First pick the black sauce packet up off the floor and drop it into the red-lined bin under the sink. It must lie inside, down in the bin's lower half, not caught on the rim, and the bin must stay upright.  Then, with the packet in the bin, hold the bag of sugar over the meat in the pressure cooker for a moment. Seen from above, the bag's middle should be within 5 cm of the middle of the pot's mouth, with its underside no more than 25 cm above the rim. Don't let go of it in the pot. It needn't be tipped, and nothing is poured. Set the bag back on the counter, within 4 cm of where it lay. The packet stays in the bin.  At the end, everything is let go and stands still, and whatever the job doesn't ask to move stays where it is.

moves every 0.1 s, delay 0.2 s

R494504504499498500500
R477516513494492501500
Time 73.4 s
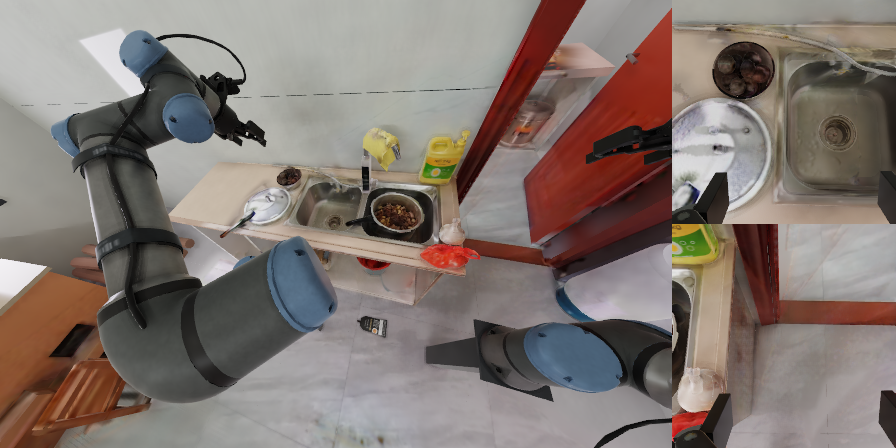C553 R642586341513588545597498476087 L419581401511588547597501476087

R452535525488483503500
R424554532481474505500
R399568530476467506500
R378581518471462505500
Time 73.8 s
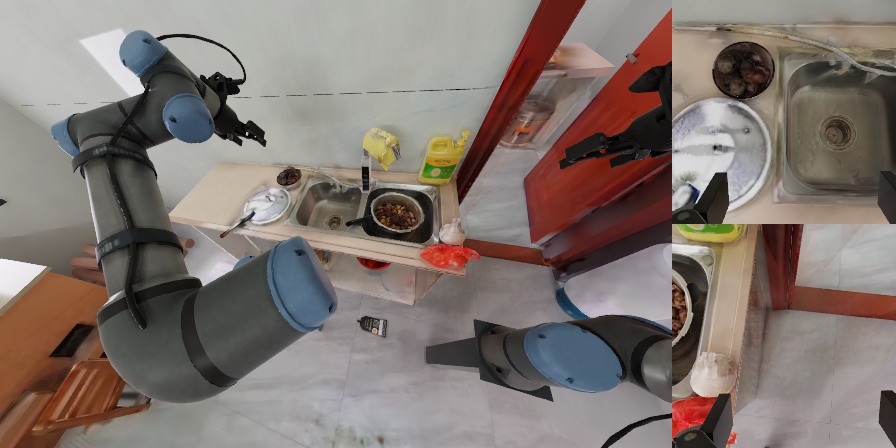C553 R631594347505592538599499489087 L419581401511588547597501476087

R364590499467458505500
R411559492478472503500
R409561476477472503500
R400569456473469502500
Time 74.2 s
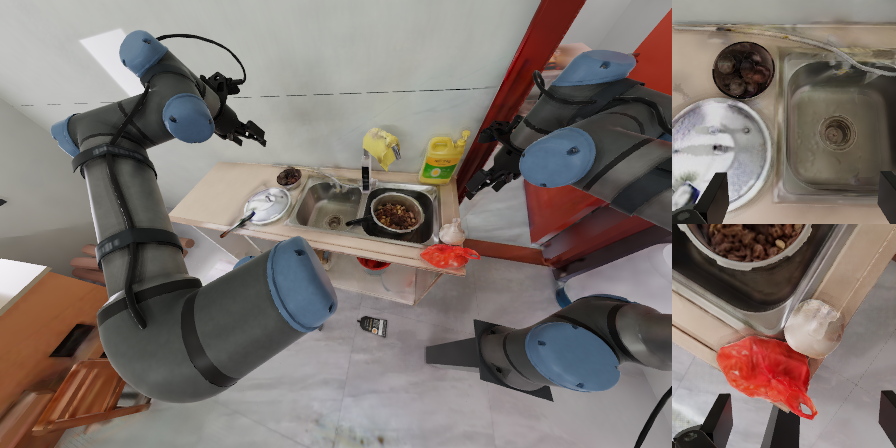C553 R588622352489599501593510534087 L419581401511588547597501476087

R411562459475472501500
R422558445475474500500
R423561426472472499500
R433554435476476499500
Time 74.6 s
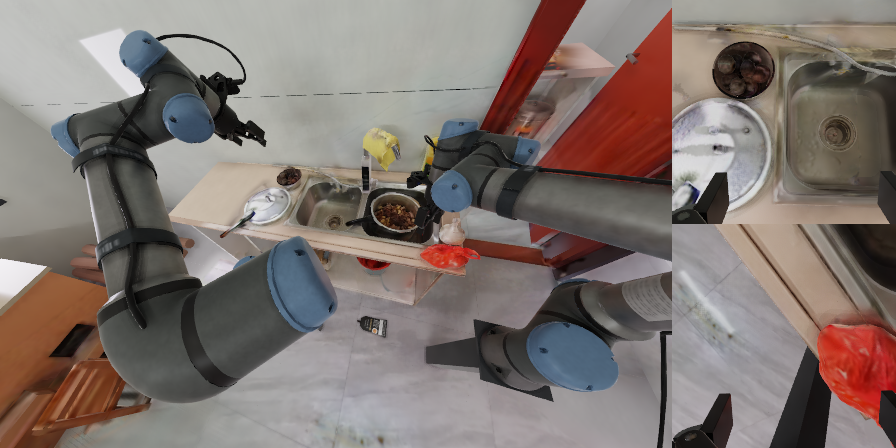C553 R557643339492595468577526558087 L419581401511588547597501476087

R448548429477479497500
R455549419476479495500
R448562391470474493500
R468552402475479492500
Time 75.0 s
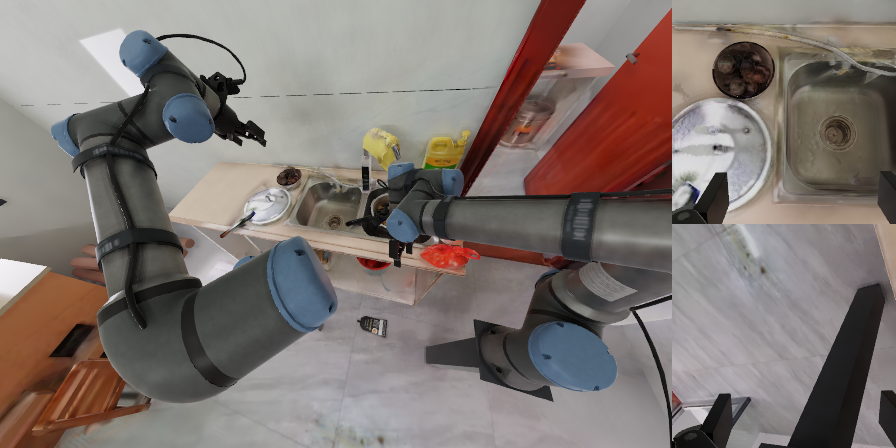C553 R534662314507580441559545568087 L419581401511588547597501476087

R482541418480484492500
R491531437485488494500
R496519462491494496500
R499508483496497498500
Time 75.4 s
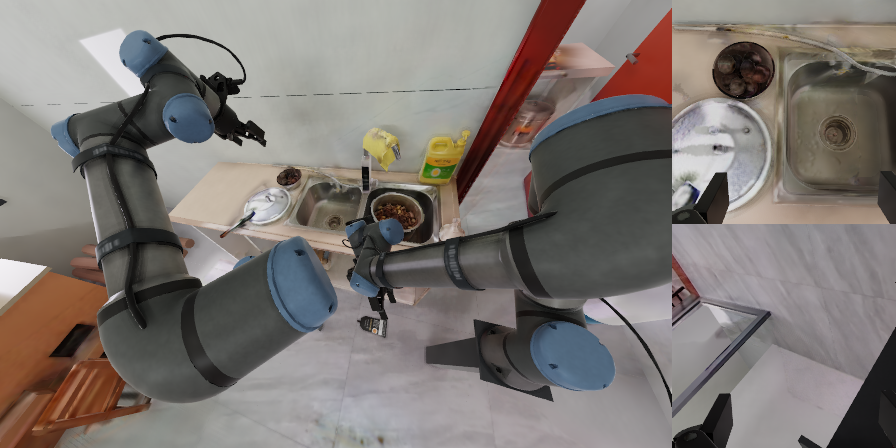C553 R522679283530559425547560565087 L419581401511588547597501476087

R500502496
hold
hold
hold
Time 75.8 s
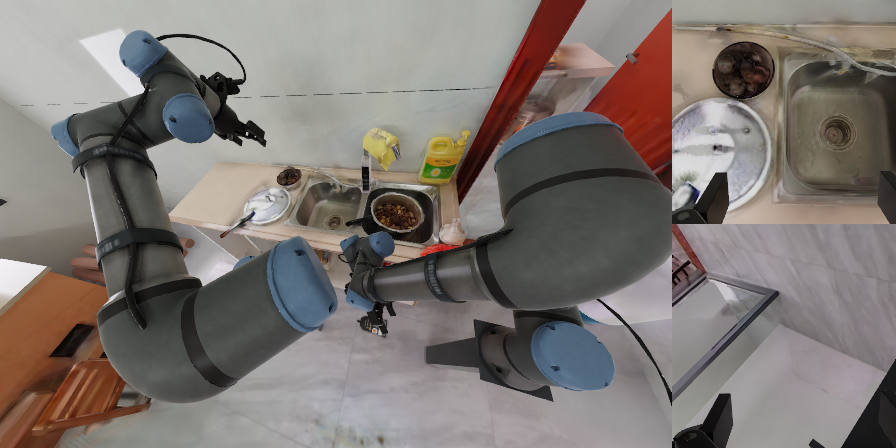C553 R521684273536552422545563563087 L419581401511588547597501476087

R498503502
R492511505502499501500
R482523510504499502500
R472536515506498503500
R464549519507497503500
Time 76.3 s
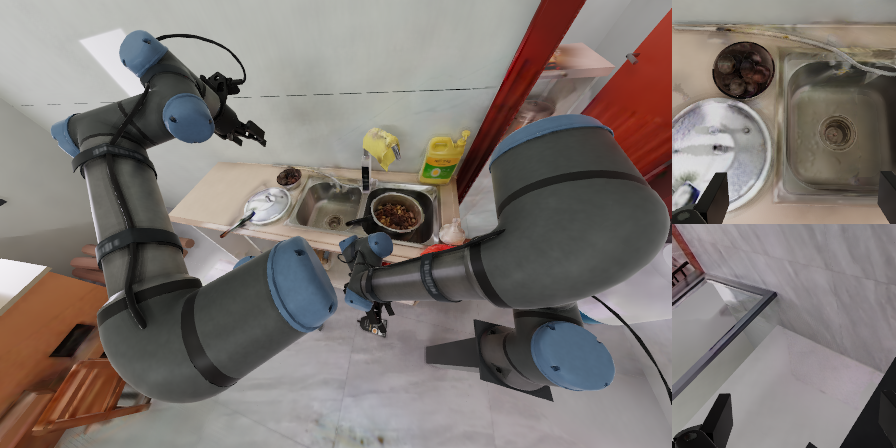C553 R519686274536553423544563564087 L419581401511588547597501476087

R458562522508496504500
R452575525510496504500
R449587527512496505500
R447599528513496506500
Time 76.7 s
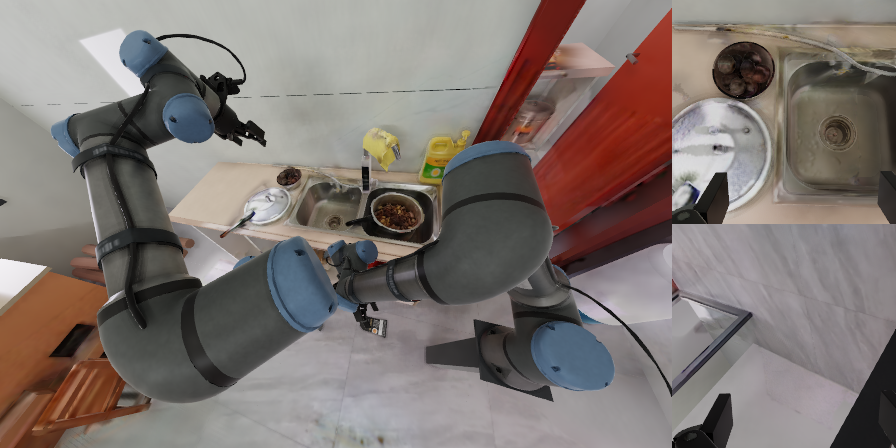C553 R506705281536562430539558571087 L419581401511588547597501476087

R448609528514496507500
R450618527515497507500
R455625526516498508500
R462630524516498508500
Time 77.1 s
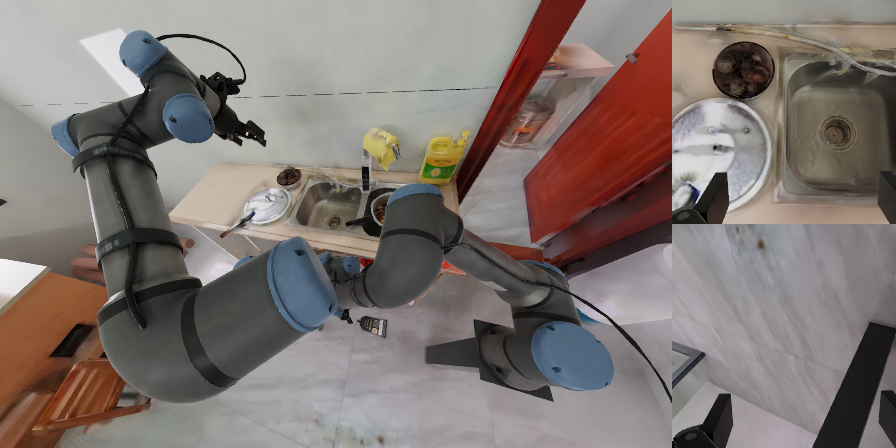C553 R489736290534573441532550581087 L419581401511588547597501476087

R470632522516498509500
R478632519516499509500
R488629517516500510500
R498625514515501510500
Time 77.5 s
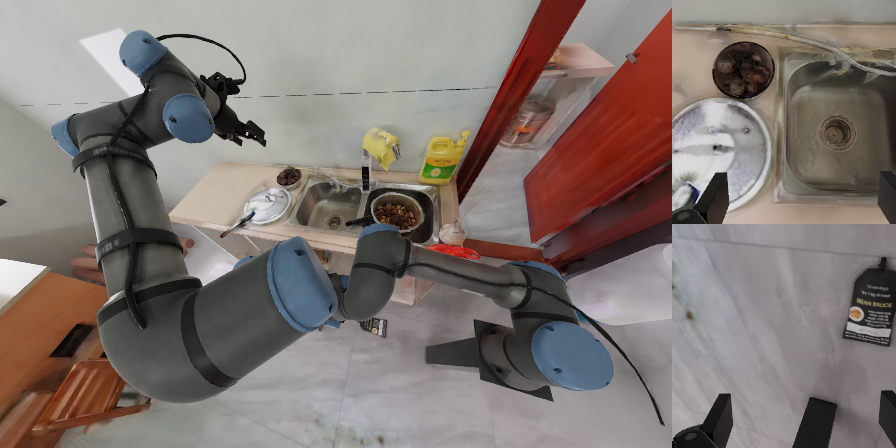C553 R472789301526588461524533591087 L419581401511588547597501476087

R506616512515502510500
R514607509514502510500
R521596507513503510500
R527584506512503510500
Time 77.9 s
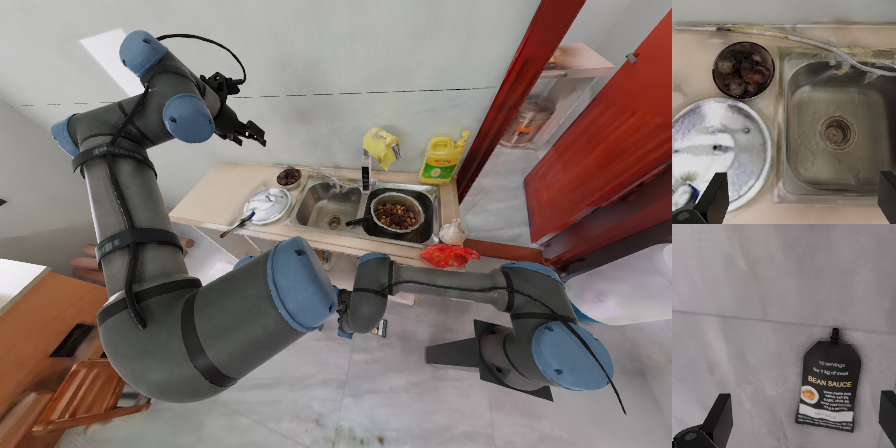C553 R471833306513597479522518596087 L419581401511588547597501476087

R530572505511503509500
R531561504509502508500
R529549502508502507500
R525537502506502506500
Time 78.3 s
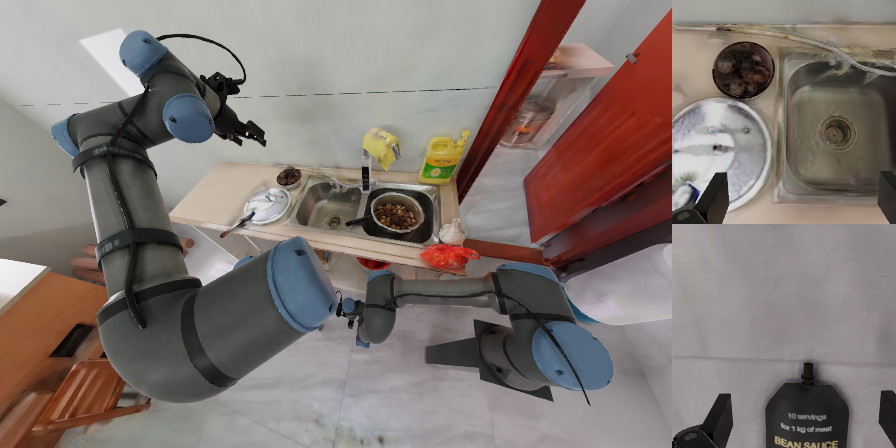C553 R480863308501600494524506597087 L419581401511588547597501476087

R520525501505502504500
R512515501502501502500
R506506500
R501502500
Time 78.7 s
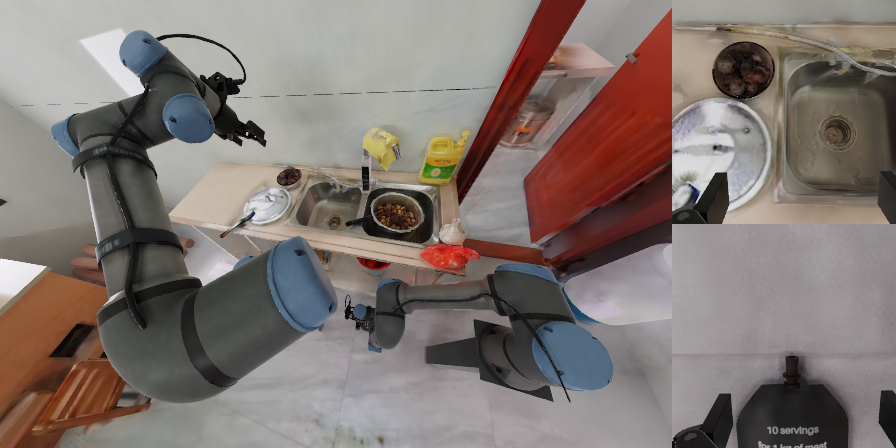C553 R489876309494600501526500597087 L419581401511588547597501476087

hold
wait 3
R498507499
R492520498
R487529496
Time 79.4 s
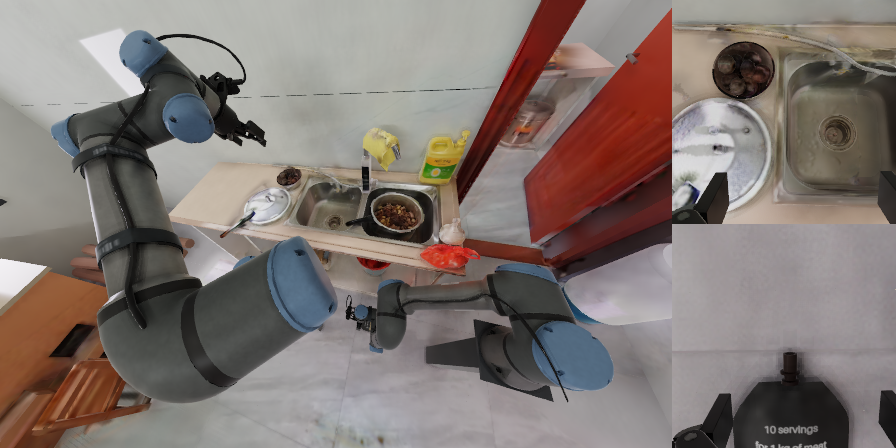C553 R490877309494600502526500597087 L419581401511588547597501476087

R488525496
R495513497
R499504499
hold
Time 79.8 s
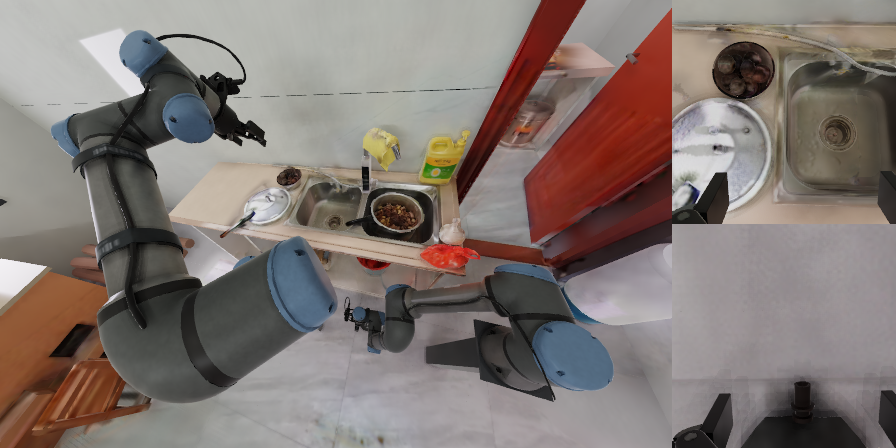C553 R486885308494600502526500597087 L419581401511588547597501476087

hold
hold
R500501500500500500460
R500502500500500500460
R500503500500500500460
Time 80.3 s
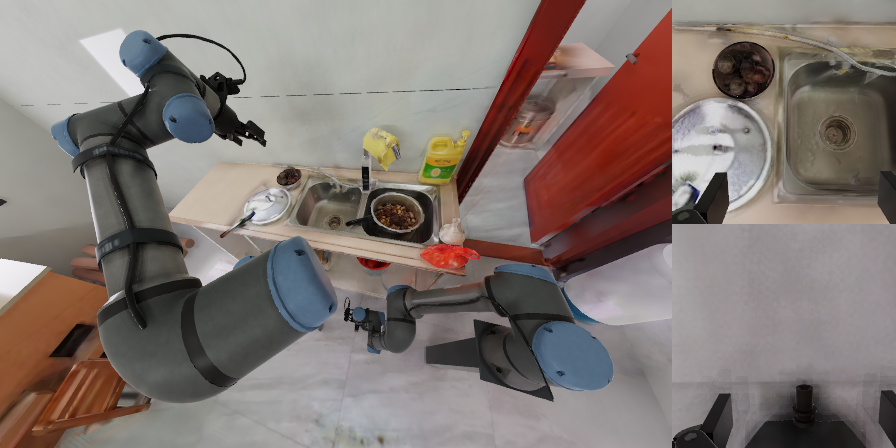C553 R486886308494600502526500597087 L419581401511588547597501476087

R500503500500500500475
R500502500500500500492
R500500500500500500460
R500500500500500500460
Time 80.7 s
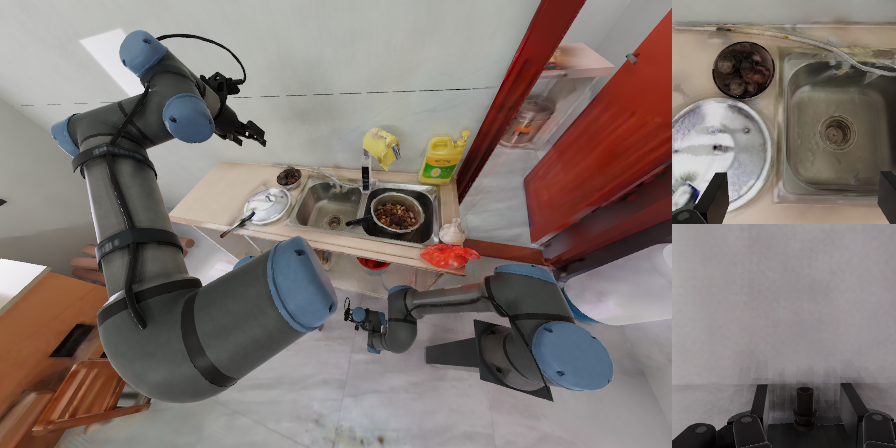C553 R486887308494600502526500597045 L419581401511588547597501476087

R500500500500500500460
R498499501500500501475
R501500500500500500486
R501500500500500500486
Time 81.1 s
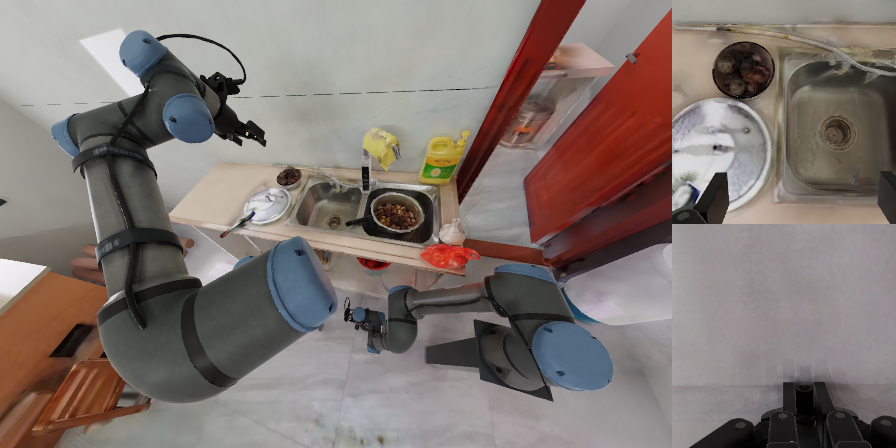C553 R486887308493600502526500597013 L419581401511588547597501476087

R500500500500500500486
hold
hold
hold
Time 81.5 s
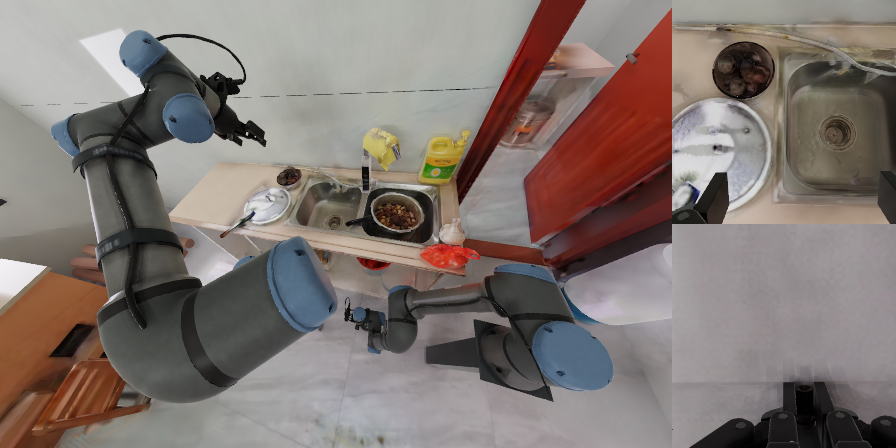C553 R486887308493600502526500597013 L419581401511588547597501476087

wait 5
R499495500
R499484500
R500473500
R501473500
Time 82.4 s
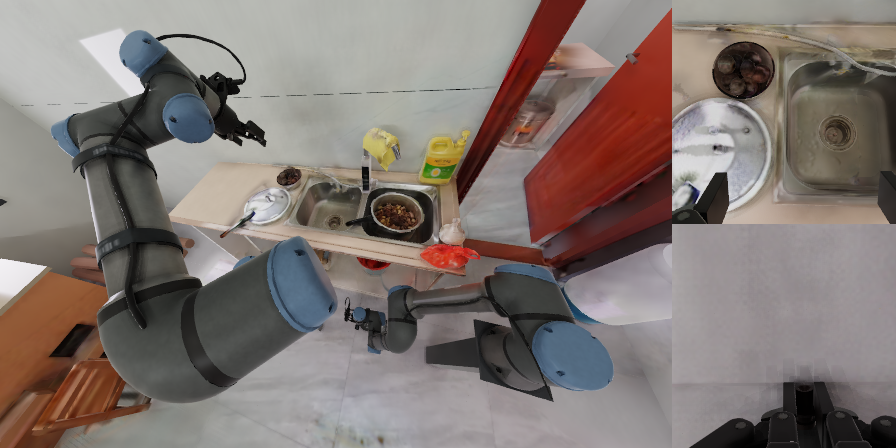C553 R486887308493600502526500597013 L419581401511588547597501476087

R501485500
R501495500
hold
hold
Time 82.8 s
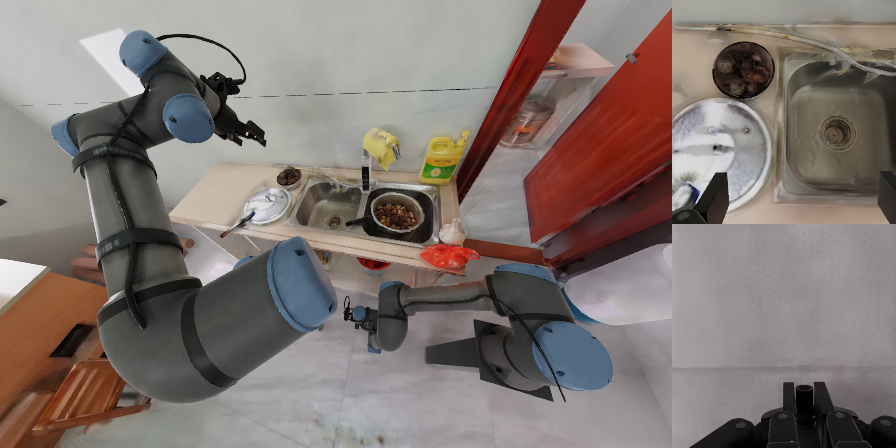C553 R486878308493600502526500597013 L419581401511588547597501476087

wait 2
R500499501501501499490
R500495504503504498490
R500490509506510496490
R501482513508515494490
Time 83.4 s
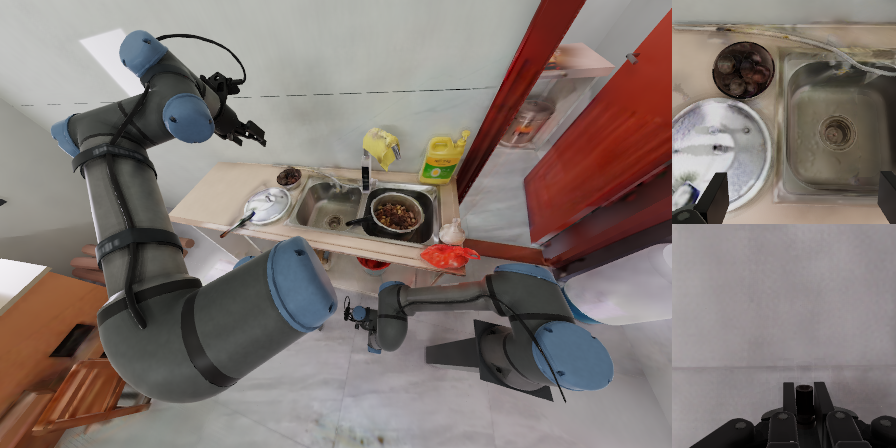C553 R486878308493600502526500596013 L419581401511588547597501476087

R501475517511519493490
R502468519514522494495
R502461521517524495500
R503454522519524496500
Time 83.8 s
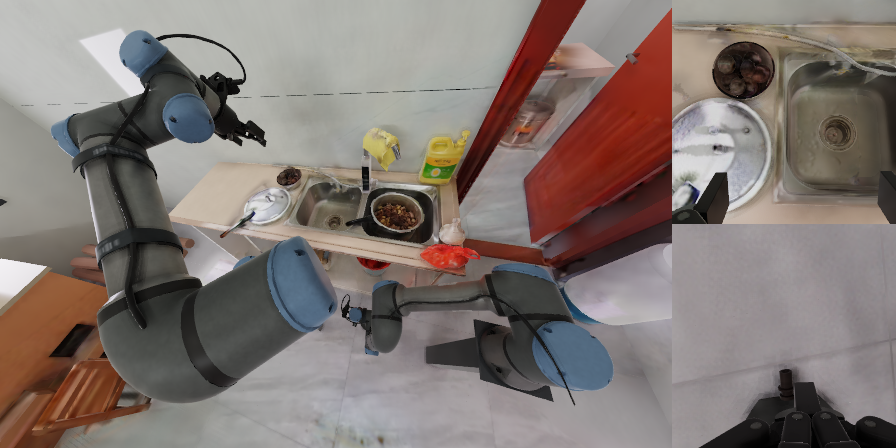C553 R487871313503599514544486589000 L419581401511588547597501476087

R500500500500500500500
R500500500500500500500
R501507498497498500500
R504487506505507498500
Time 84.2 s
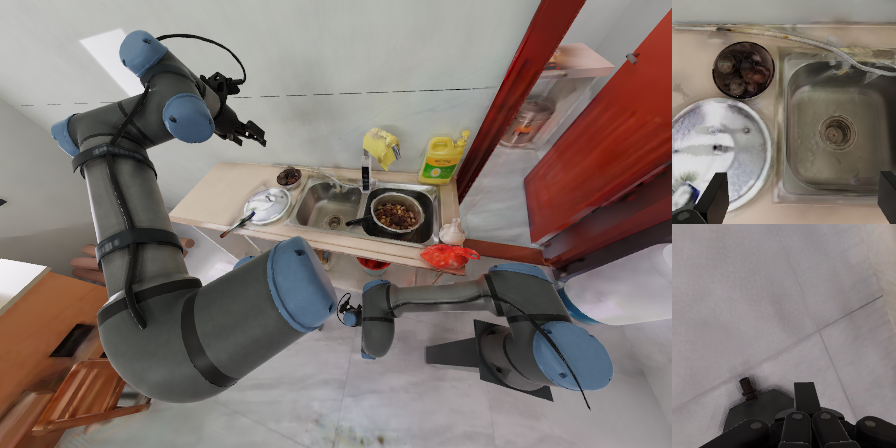C553 R487862318509596526558474577000 L419581401511588547597501476087

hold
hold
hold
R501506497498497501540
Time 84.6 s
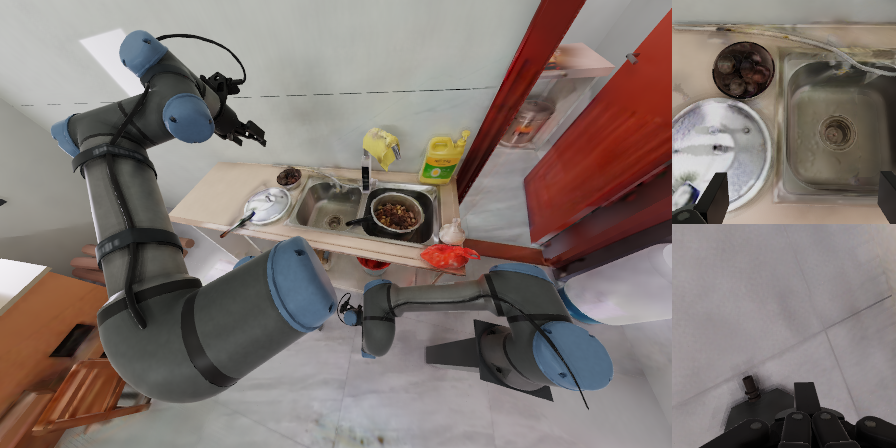C553 R487861318510596526560473575000 L419581401511588547597501476087

R501512494496494502540
R501516493494492503540
R502516493494492503540
R502516493494492503540
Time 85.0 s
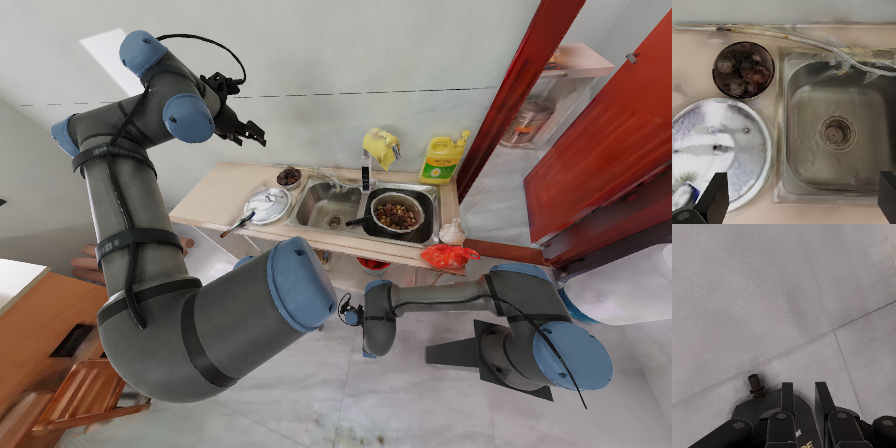C553 R487864317508597524556476579022 L419581401511588547597501476087

R502513494495494503540
R502513495495494503532
R502513494494493503519
R501515493494492503505
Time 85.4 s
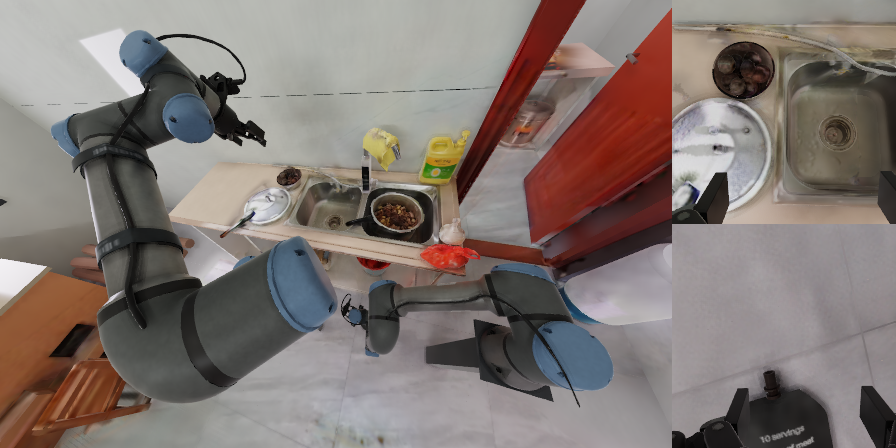C553 R487868315502598518550483585069 L419581401511588547597501476087

R501512494495494502500
R501512495496495502500
R502512495496495502500
R502513495495494502500
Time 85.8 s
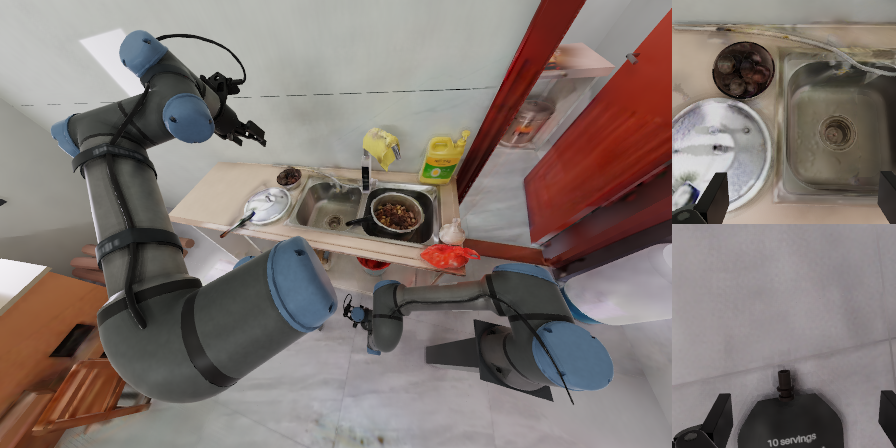C553 R487873312497599511543492590087 L419581401511588547597501476087

R502511496496495502500
R502509497497496501500
R502508498
R500508499
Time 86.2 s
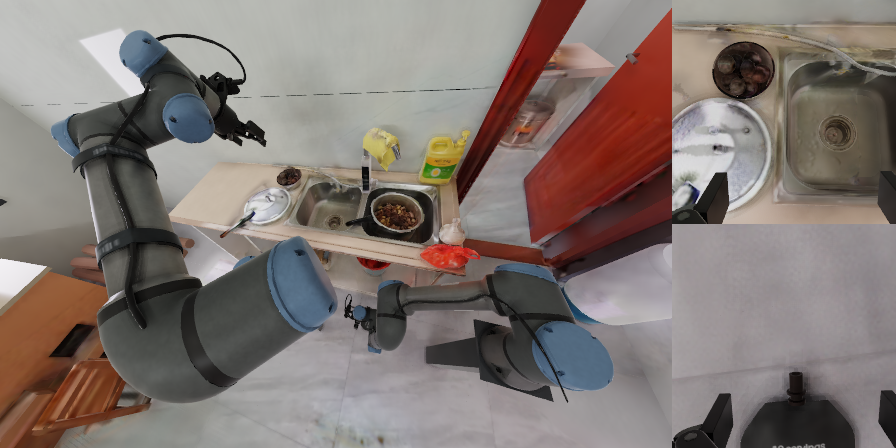C553 R487877311494600505537497593087 L419581401511588547597501476087

R501509499499499500500
R501508499
R501507499
R501506500
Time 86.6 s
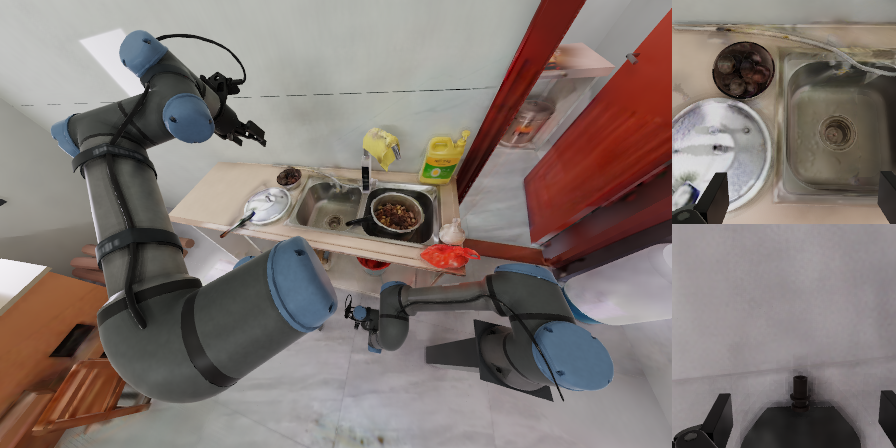C553 R487880310494600504535499594087 L419581401511588547597501476087

R501506500
R501505500
R501505500499499500500
R501504500
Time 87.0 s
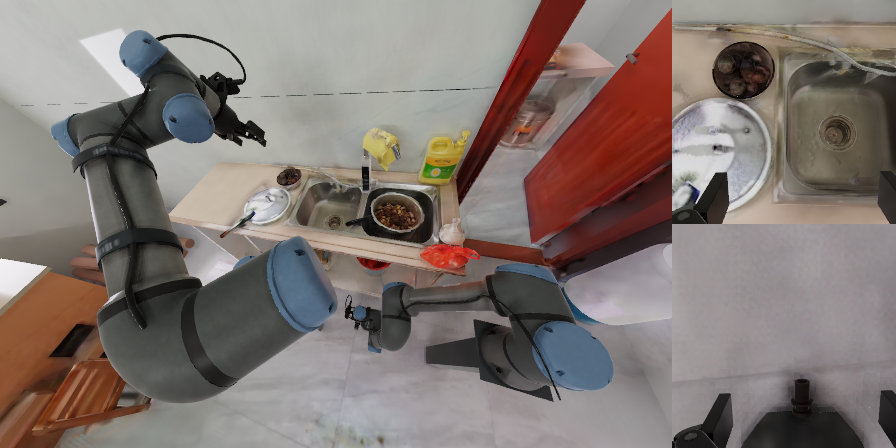C553 R487882310494600503535499594087 L419581401511588547597501476087

R501504499
R501504499
R501504499
R501504500
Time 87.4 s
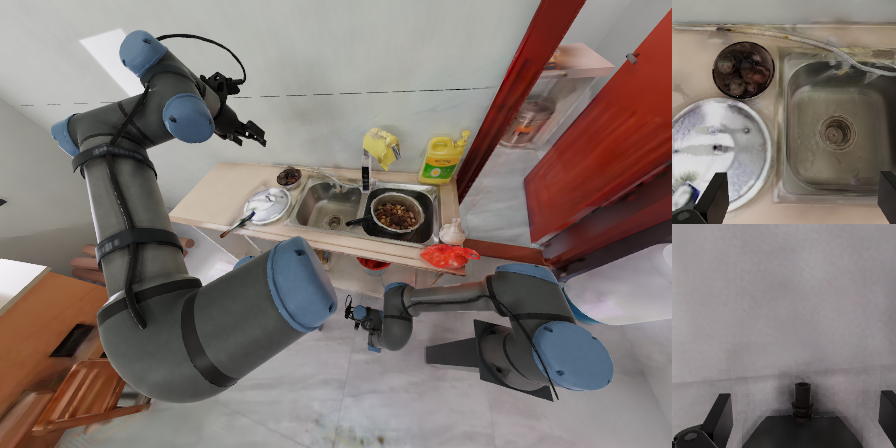C553 R487883310493600503534500594087 L419581401511588547597501476087

R501503500
R501503500
R502503500
R501504500
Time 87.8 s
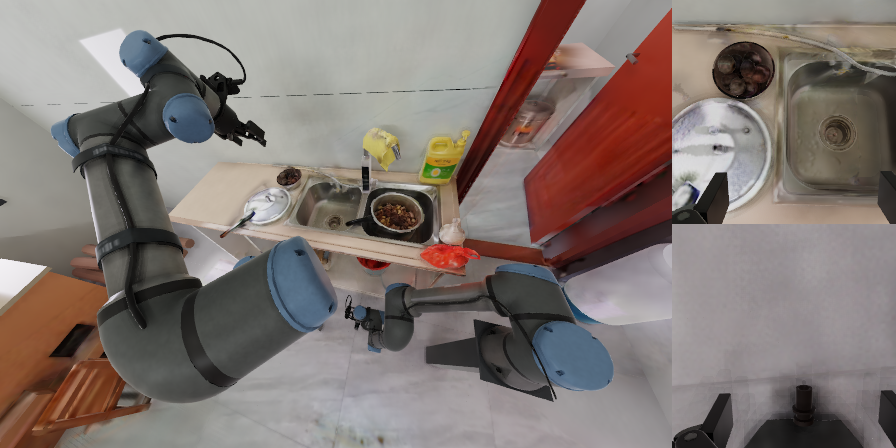C553 R487884310493600503534500594087 L419581401511588547597501476087

R501504500
R501504500
R502503500
R501502500
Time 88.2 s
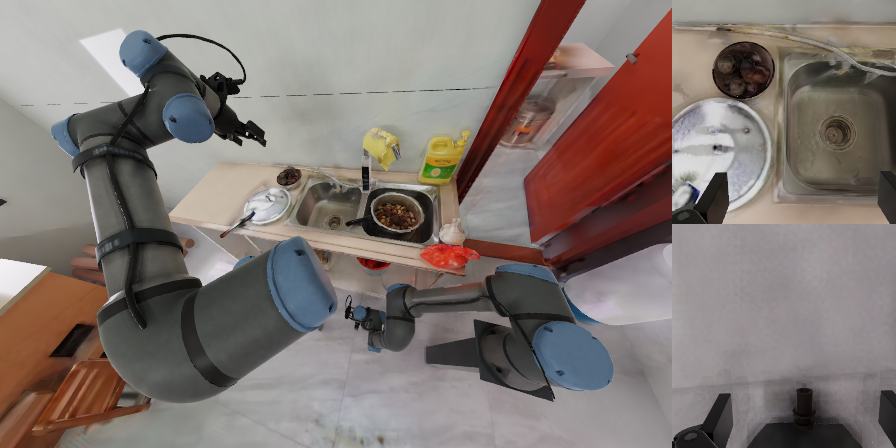C553 R487885310493600503534500594087 L419581401511588547597501476087

hold
hold
hold
hold
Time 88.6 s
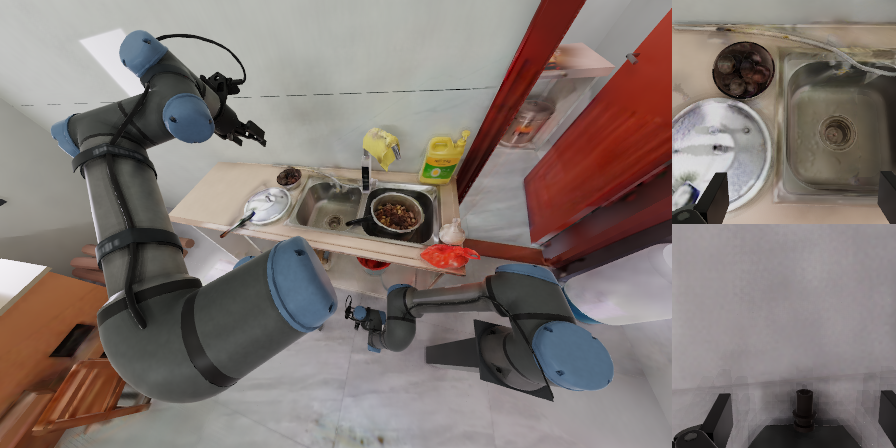C553 R487886310494600503534500594087 L419581401511588547597501476087

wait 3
R501501500500500500460
R501502499500500500460
R502503499500500500460
R501502499500500500475
R501502500500500500492
